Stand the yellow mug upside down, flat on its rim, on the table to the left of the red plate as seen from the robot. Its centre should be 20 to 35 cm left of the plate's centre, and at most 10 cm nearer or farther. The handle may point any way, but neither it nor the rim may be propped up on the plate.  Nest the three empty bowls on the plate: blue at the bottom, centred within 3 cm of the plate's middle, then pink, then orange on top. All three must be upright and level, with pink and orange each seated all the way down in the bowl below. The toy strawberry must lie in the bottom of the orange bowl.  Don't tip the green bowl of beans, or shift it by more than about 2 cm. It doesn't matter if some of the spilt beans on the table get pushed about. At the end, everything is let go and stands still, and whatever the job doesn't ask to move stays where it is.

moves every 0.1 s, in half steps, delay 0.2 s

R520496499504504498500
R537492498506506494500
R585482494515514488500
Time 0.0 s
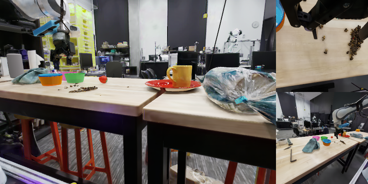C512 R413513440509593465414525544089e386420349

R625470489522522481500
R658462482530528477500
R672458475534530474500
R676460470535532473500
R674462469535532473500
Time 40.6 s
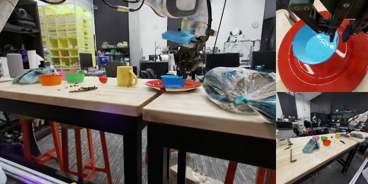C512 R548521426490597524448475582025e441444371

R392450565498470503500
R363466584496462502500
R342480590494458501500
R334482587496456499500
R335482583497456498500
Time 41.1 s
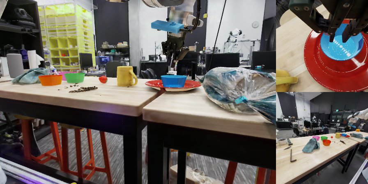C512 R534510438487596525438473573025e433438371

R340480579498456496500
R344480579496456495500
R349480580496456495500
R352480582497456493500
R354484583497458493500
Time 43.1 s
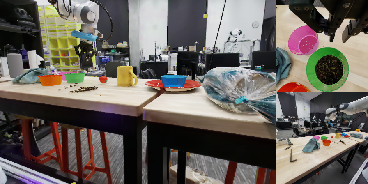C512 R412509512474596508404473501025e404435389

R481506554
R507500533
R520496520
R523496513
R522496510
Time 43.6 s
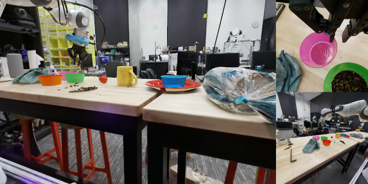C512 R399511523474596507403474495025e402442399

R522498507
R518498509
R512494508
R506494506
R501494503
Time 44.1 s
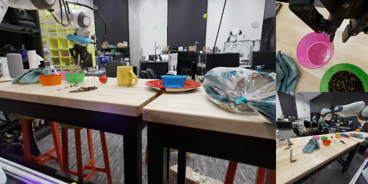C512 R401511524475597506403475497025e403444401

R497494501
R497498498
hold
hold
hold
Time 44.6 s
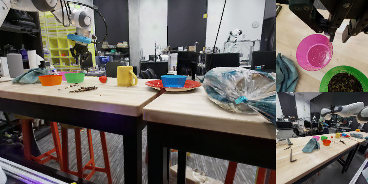C512 R402510525475597506403475497025e404445401

hold
hold
hold
hold
hold
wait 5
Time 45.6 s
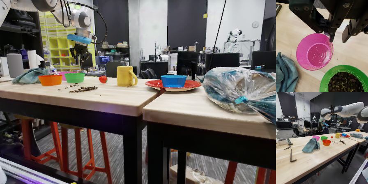C512 R402511524475597506403475497025e404445401

R495512497500500500500
R489528495497498501500
R481552497496498499500
R476568501
R475566505
R477560509
R482544512
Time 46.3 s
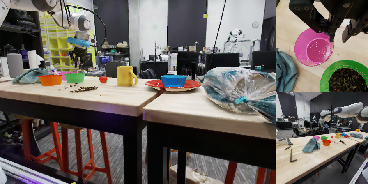C512 R400517523475597503403475498025e404445401

R487532513
R491520513
R493512514
R493508514
R493506514
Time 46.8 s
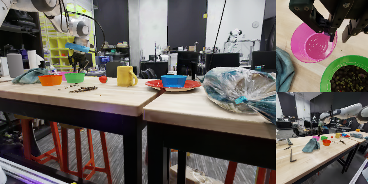C512 R398524522475597502403475498025e403445402

R493506514502498501475
R493506514502498501475
R496506514502498501478
R496504514500498500487
R499502512
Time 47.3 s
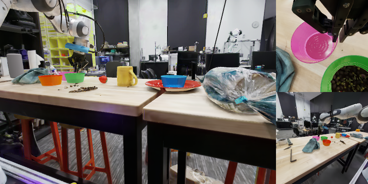C512 R397524522475597502403475497008e403445402

R499502509
R501502506
hold
R502502497
R502502497
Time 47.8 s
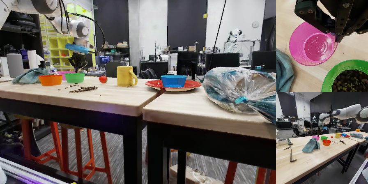C512 R397524524475597503403475497002e403447403

R501502496
R502502494
R502480494
R502458494
R502408497
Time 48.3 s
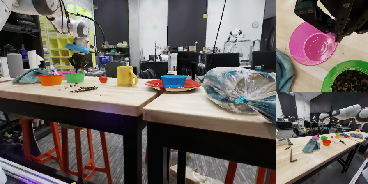C512 R397525524475597502403475497002e403447404

R501364498
R524354492502508501498
R549362484503514499498
R599400467502522501498
R640430451502528501498
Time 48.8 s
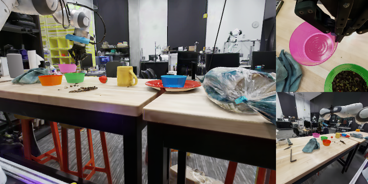C512 R399509524475597502403475496002e404447403

R668452439501534503498
R673462427499536504498
R665466417501536506498
R656466414501534506498
R650466408501532506498
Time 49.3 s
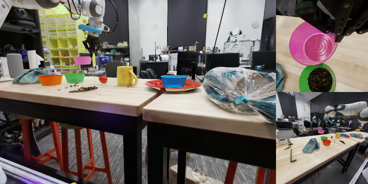C512 R429499517478597506404477513002e410444398

R647466405503530507498
R646468400503530507498
R644472399503530507498
R642474395504530508498
R637476394506528506498
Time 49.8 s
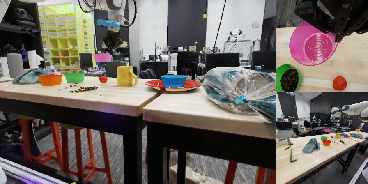C512 R462495502480598510408478534002e418441391

R635478390506528506498
R632478388506528506498
R630480384506528506498
R628480383506528506498
R626480382507530504498
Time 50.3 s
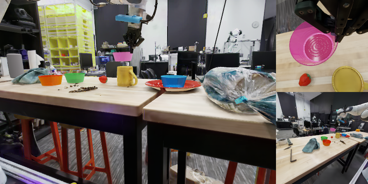C512 R494494482483598513417478551002e426441384

R627480385508530506498
R625484384508530506498
R625490384509530504498
R625506384509530504498
R622518382509530504498
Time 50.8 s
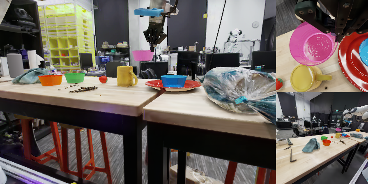C512 R520493457485598516429478567002e434441377

R614532386508530503498
R611542391508530503498
R587536419509524501498
R570526445510518499498
R543510478511512498498
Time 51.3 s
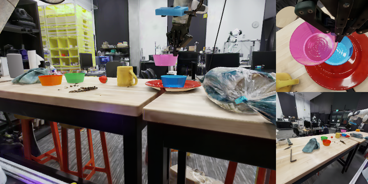C512 R542500432487598518443478579002e442445371

R523494501509506497498
R511486512509504497498
R507482514509502497498
R506484513509502497498
R506486513509502497498
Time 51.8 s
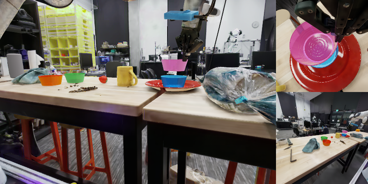C512 R549504425488597519448478582002e445448369

R503488509508502498498
R501490503
R499494497
R496494495
R496496495
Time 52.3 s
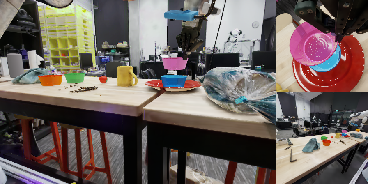C512 R550503428489597523448475582002e445448369

R495498497
R495500497
R495502497
R495504497
R496504499
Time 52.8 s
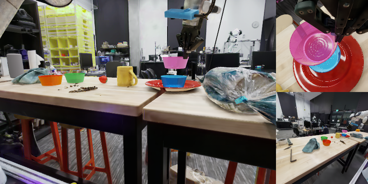C512 R550502427490597523448475582002e445447369

hold
hold
hold
hold
hold
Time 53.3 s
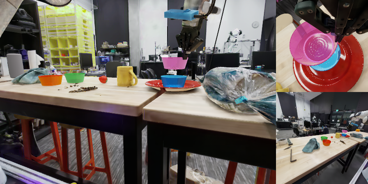C512 R549502427489597523449475582002e445447369

R500516500494500501498
R498532499490500501498
R498560499489500502498
R501584498488500499498
R504588498488500499498
R505584496489500498498
R506564494492498497498
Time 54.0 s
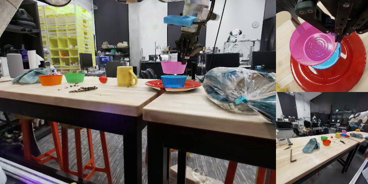C512 R548509427488597522449475582002e445447369

R506548494492498497498
R506534494492498497498
R508526496495498497498
R509518497495498497498
R508512498495498497498
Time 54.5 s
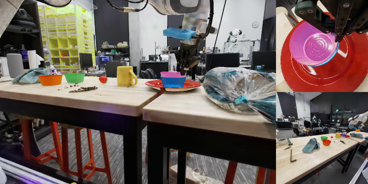C512 R548520427487597521449476583002e445447370

R507508497494500498498
R508506498494500498498
R508504498494500498523
R508504498494500498523
R507504500494500498521
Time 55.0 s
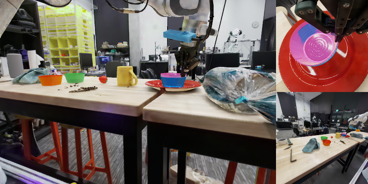C512 R548521427488597521449476583003e444447370

R507504500495500497512
R506504502
R506502502
R506502502
R506502499
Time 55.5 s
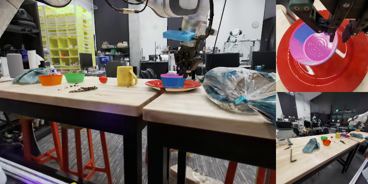C512 R548521426489598518448479583025e444447371

R506500499
hold
hold
hold
R499478497
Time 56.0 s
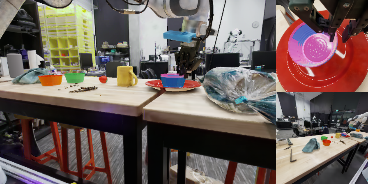C512 R549522427489598518449479583025e445448371

R499458497
R478440507499496502500
R456428516499492502500
R406440541496484499500
R364452564495478497500
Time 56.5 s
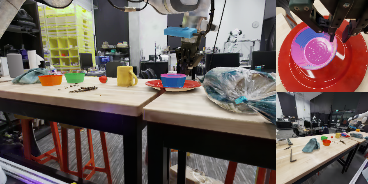C512 R550517427491598518448480583025e444447371

R325464579493472496500
R303472583494470494500
R296478580493468493500
R294480572494468491500
R299482568494470491500
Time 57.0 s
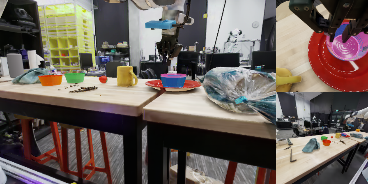C512 R529508443492599513436484575025e432438373

R304484564494470491500
R307484564494470491540
R311486564495470489540
R314492566495470489540
R316500568495470489540
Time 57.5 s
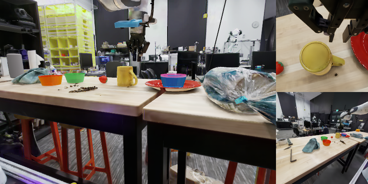C512 R495504462495600508421491561032e415429371

R324512566495474489539
R334520565495476489531
R369524545496480492522
R401522530497486493513
R447514508498492496500
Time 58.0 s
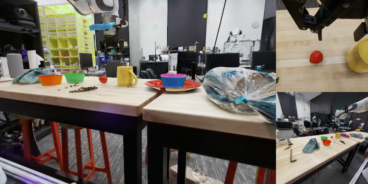C512 R462505480499600504411498546076e406426372

R476508493
R492504487
R496504485
R494504487
R494504487
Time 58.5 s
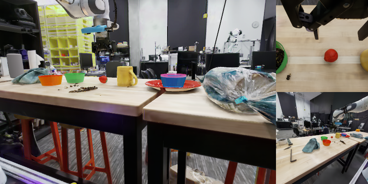C512 R453507484501600503409500542085e403426373

R494502487
R496498488
R497496491
R497496493
R498498496
hold
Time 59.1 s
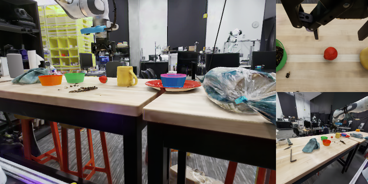C512 R453507482501600503409500542085e403426372

hold
R502502504
R502500504
R502500504
R502500504
R502500504
R502500504
R502500504
R502500504
R502500504
R501500506
R499500504
R499500504
R498518503500504500500
R496536499499510502500
R492576497499520502500
R486610493497530501500
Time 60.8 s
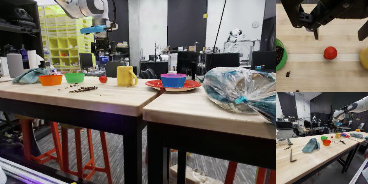C512 R453507482501600503409500542085e403425371

R485622490497530501500
R485618490497524501500
R488590489498516499500
R489564491498512499500
R489540491499510497500
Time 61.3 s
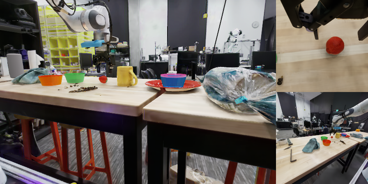C512 R452526482500600502415499553085e405427375

R491526492499508497500
R491514492499506497500
R491508492499506497500
R490504493499506497460
R490504493499506497460
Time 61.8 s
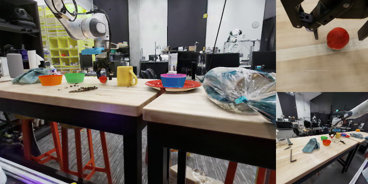C512 R452533482500600501416499555085e406428377

R490504493498506499460
R491504492498506499460
R493502493500504500460
R496500492501502498460
R500498493501502498460
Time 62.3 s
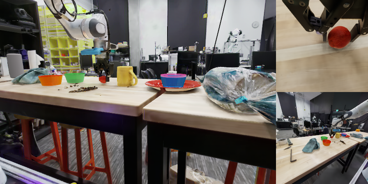C512 R451534482500600501417500556050e406428377

R500498493500500500460
R500498493500500500460
R500498493
R501498496
hold
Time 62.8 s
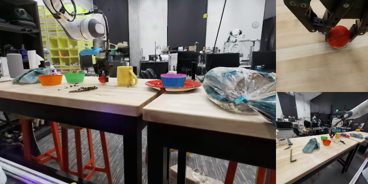C512 R451534481501600502418500557045e406428376

hold
R499480502500496500490
R498460503500494500490
R486420500502484501490
R472386496502476501490
R430382490502466501490
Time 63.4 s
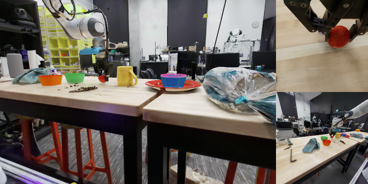C512 R451532481502600502417500556045e404427375

R390392485503460502490
R349424479503458502490
R325452470503456502490
R316472462503456502490
R317480458503456502490
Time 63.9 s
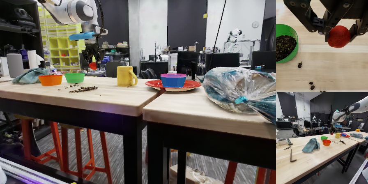C512 R436513480503600505408501538045e396423365

R322480457503456502490
R325478460506456502490
R334478464506458502490
R341478469506458502490
R374482476506466502490
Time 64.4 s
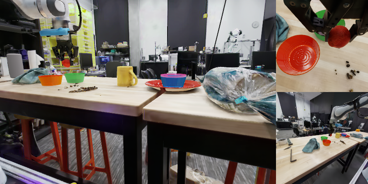C512 R402509474501600507401501512045e386420352

R405484485506474502490
R446490495505484503490
R473494501502490504490
R488496507502494504490
R492498509502494504490
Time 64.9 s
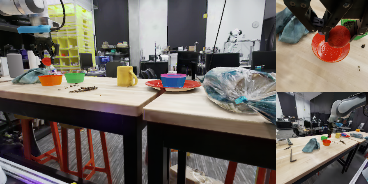C512 R382507469501600510400502496045e381420344

R492496509502496504490
R492496509502496504490
R493496507
R496496507
R497496505
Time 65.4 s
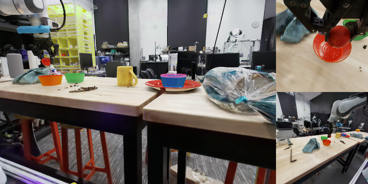C512 R381507469500599510400501494045e381420344

R499496504
R501496503
R501496503
hold
hold
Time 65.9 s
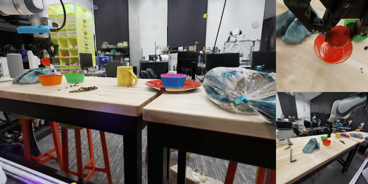C512 R380507469500599511400500493045e380420344

hold
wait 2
R496516507497500505490
R493532514495500511490
R488570526492500519490
R487604537491498525490
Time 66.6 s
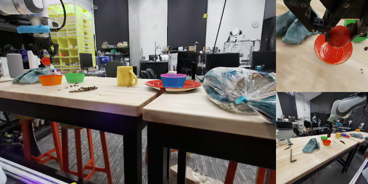C512 R380507470499599511400499493045e381420345

R492618538492498519490
R497620529494500513490
R499598519497500508490
R497574508
R499548502
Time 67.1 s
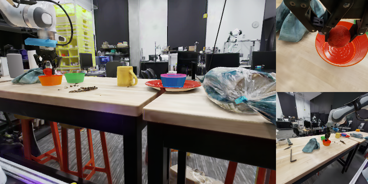C512 R378523474488599506401488493045e385420355

R498532499
R498520496
R498516496
R497514498501500498514
R497512498501500498514
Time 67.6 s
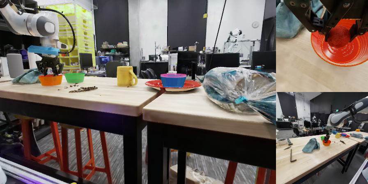C512 R378530475486599506401487493045e386421360

R497512498501500498514
R497512498501500498508
R497512498
R497508498
R498504499
